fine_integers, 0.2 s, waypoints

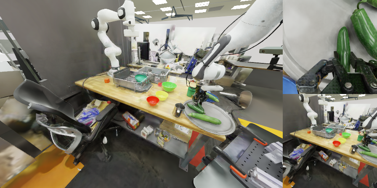R 457 -160 21, -29 12 -95, 41 91 -1, 26. Camera 200 522 468, 75 -39 -54, -45 -89 2
45744,-16018,2063,-5932,-27663,-824,2636

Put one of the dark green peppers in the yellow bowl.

45505,-15895,2295,-5939,-27653,-860,2668
